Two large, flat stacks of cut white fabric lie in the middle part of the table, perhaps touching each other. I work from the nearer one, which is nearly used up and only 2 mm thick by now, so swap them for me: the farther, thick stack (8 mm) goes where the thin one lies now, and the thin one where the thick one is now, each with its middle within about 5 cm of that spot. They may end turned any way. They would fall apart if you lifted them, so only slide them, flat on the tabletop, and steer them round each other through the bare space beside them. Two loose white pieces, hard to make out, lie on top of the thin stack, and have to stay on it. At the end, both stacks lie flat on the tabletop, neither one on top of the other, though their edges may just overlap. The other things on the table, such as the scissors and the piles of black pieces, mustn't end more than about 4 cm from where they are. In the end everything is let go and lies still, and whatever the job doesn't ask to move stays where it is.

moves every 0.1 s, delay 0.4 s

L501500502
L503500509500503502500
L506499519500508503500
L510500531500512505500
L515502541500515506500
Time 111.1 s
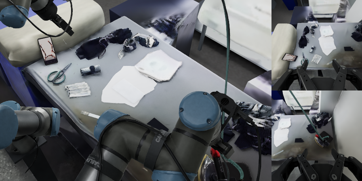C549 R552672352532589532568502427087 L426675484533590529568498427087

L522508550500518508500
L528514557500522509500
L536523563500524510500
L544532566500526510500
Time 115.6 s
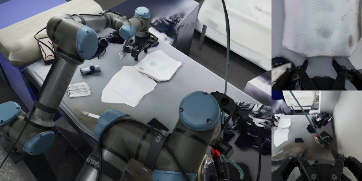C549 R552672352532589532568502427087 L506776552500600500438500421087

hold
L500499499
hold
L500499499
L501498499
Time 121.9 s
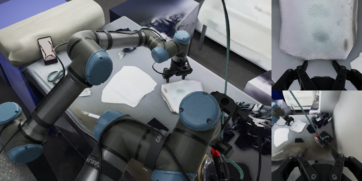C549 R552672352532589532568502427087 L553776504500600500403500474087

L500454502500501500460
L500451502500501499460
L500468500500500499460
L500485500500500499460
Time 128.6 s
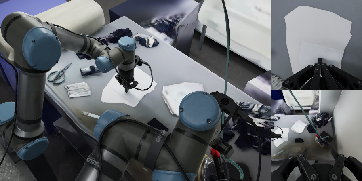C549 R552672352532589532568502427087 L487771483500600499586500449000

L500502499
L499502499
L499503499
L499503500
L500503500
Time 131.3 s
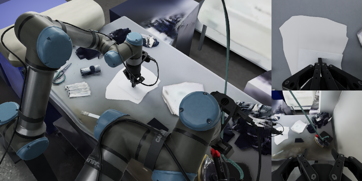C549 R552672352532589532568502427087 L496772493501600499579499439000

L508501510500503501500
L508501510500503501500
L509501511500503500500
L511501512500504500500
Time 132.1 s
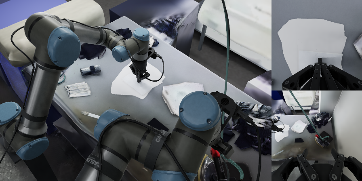C549 R552672352532589532568502427087 L504772501500600499573499432000

L509502510500503500500
L509501509500503500500
L509501510500503500500
L511501511500504500500
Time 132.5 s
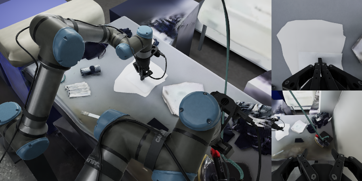C549 R552672352532589532568502427087 L508772505500600499570499429000

L512501512500504500500
L512502512500504501500
L512502511500504501500
L511502511500504500500
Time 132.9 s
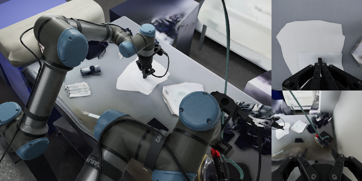C549 R552672352532589532568502427087 L512772509501600499567499426000

L509502508500503500500
L509502509500503500500
L510501510500504500500
L512501511500505500500
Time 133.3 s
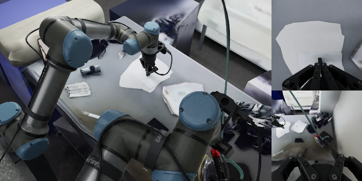C549 R552672352532589532568502427087 L516772513500600499563499423000

L512501510500504500500
L512502510500504501500
L512502510500504500500
L511502511500504500500
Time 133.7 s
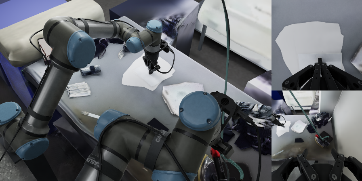C549 R552672352532589532568502427087 L519772516500600499560499420000

L509502509
L508502508500503501500
L508502507
L508502507500503500500
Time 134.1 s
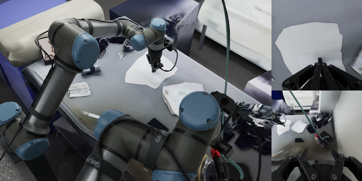C549 R552672352532589532568502427087 L524772520500600499556499417000

L508502506500502500500
L507502505500503500500
L506502505
L505502504
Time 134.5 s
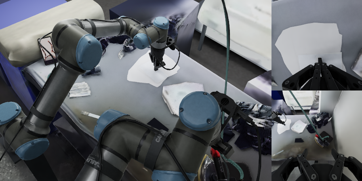C549 R552672352532589532568502427087 L527772524500600499553500415000

L504502504500502500500
L504502504
L504502503
L504502503
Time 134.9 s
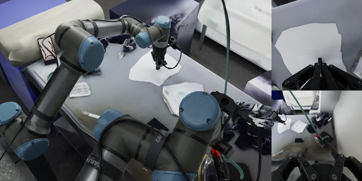C549 R552672352532589532568502427087 L530772525500600499550499414000

L503502502500501500500
L503502502
L502502502500502501500
L502502502
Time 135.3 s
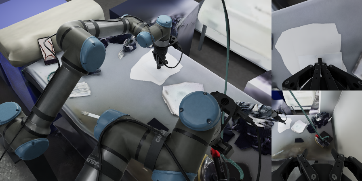C549 R552672352532589532568502427087 L531772527500600500549499413000

L502502502
L502502502
L502502502
L502502501500501500500
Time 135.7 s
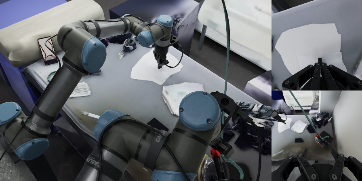C549 R552672352532589532568502427087 L533772528500600500548500412000

L502502501
L502502501
L503502502
L502502502500501500500
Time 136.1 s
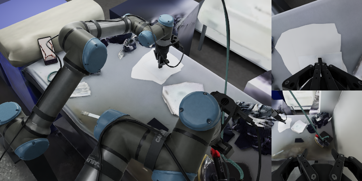C549 R552672352532589532568502427087 L533772528500600500547500412000

L502502501
L501502500
L501502500
L501502500
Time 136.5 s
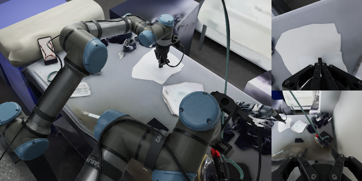C549 R552672352532589532568502427087 L534772529500600500547500412000

L500502500
hold
L500500500
hold
hold
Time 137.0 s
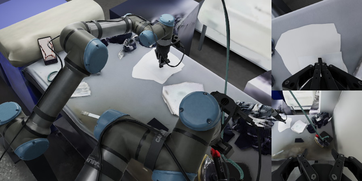C549 R552672352532589532568502427087 L535772529500600500546500411000

hold
hold
hold
hold
hold
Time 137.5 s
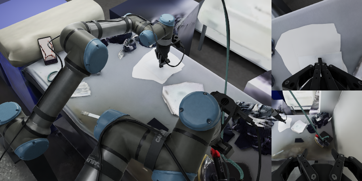C549 R552672352532589532568502427087 L535772529500600500546500411000

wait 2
L505500503
L510500506
L514501508
L514501508
L514501508
L509501505
L504486501
L500470499
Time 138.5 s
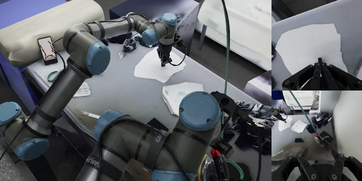C549 R552672352532589532568502427087 L538772532500600500546500411000

L500460500500500500540
L501460501501500499540
L501475501501500499540
L501487500501500499540
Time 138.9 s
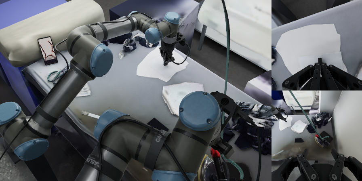C549 R552672352532589532568502427087 L541772533500600500546500411000

L501496500500500500540
L500496500500500500540
L500500500500500500537
L500500500500500500525
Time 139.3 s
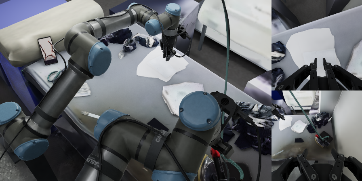C549 R552672352532589532568502427087 L541760533500600500546500411031

L500498500500500500513
L500497500
hold
hold
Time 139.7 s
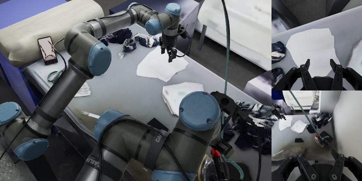C549 R552672352532589532568502427087 L541759533500600500546500411080

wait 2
L520501489501502498500
L568507457504508493500
L621515411506514488500
L593513427504511491500
L594514409503512490500
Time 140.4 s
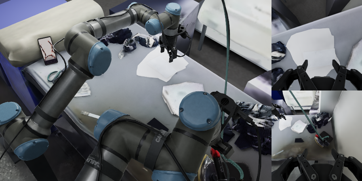C549 R552672352532589532568502427087 L541759533500600500546500411087

L589513398503513489500
L577512410503511490500
L540508445501506494500
L513503481500502498500
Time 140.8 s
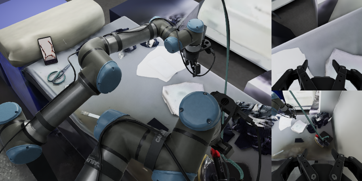C549 R552672352532589532568502427087 L575763509512599504533500406087

L510502485
hold
hold
hold
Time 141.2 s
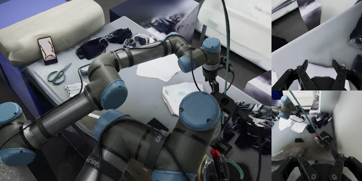C549 R552672352532589532568502427087 L598766481523597505522500402087

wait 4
L500508500
L500522500
L500528500
L499519500
L500506500
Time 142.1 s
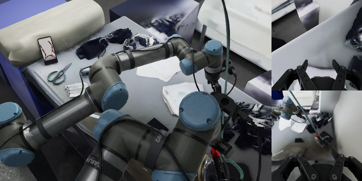C549 R552672352532589532568502427087 L599766479523597505521500402087

L499501500
hold
hold
L501497501
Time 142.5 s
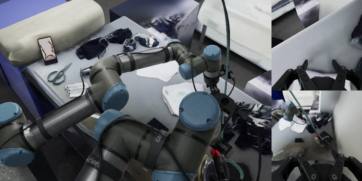C549 R552672352532589532568502427087 L599773479523597505521500402087

L501497500
L500498500
hold
hold
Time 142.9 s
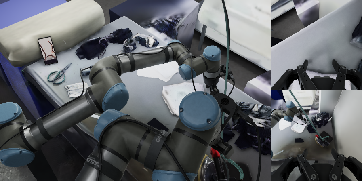C549 R552672352532589532568502427087 L599774479523597505521500402087

hold
L501500500
L501501500
L500503500
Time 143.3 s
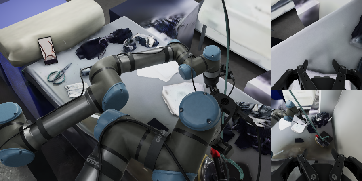C549 R552672352532589532568502427087 L599774479523597505521500402087

L499507500
L499507500
L500505500
L499506500
L499506500
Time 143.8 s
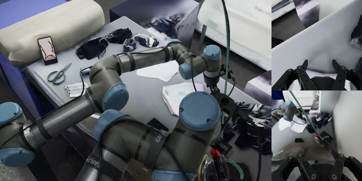C549 R552672352532589532568502427087 L599773479524597505521500402087

L499507500
L499506500
L499506500
L499506500
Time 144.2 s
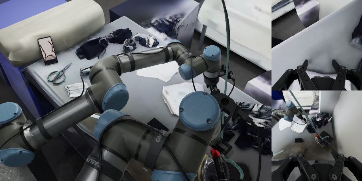C549 R552672352532589532568502427087 L599774479524597505521500402087

L500505500
L499506500
L499506500
L499506499
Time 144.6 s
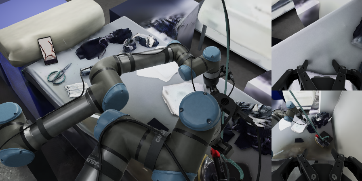C549 R552672352532589532568502427087 L599775479523597505521500402087

L500500500
hold
hold
L499504500
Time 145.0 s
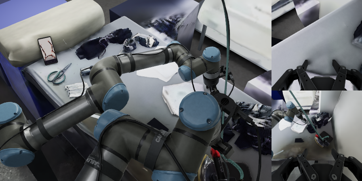C549 R552672352532589532568502427087 L599776480524597505521500402087

L499502499
L498499499
L495499498
L493497498
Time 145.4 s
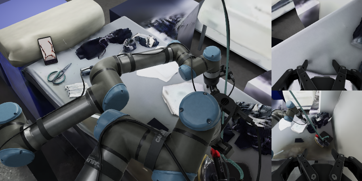C549 R552672352532589532568502427087 L599775480524597505521500402087

L492497497
L491498497
L488498496500502499500
L486497495500504499500
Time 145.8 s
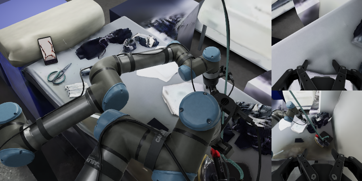C549 R552672352532589532568502427087 L598776479523597505521500402087

L485497494500505499500
L486498493500505500500
L486498493500505500500
L485498493500505500500
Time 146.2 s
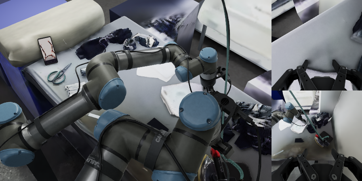C549 R552672352532589532568502427087 L594776478523597505520500402087

L485497493500505499500
L486497494500505499500
L486497495500504500500
L485498495500504500500
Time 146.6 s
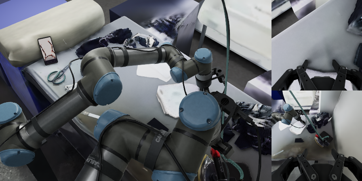C549 R552672352532589532568502427087 L589776475524597503514500401087

L484498495500504500500
L485498496500505499500
L485497496500505500500
L485498496500504500500
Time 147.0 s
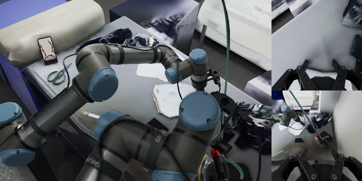C549 R552672352532589532568502427087 L583776473524597502508500400087

L484498495500504500500
L485498496500504499500
L484497496500504499500
L485497497500504500500
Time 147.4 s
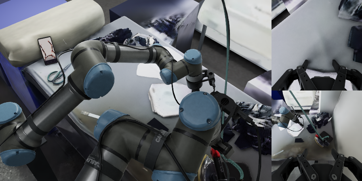C549 R552672352532589532568502427087 L578776472524597500502500400087

L484498498500504500500
L484498498500504500500
L484498498500504499500
L484498497500504500500
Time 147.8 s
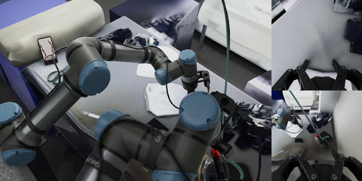C549 R552672352532589532568502427087 L573776470524597499498500400087

L484498498500504500500
L484498498500503500500
L485498499500503499500
L485498499500503499500
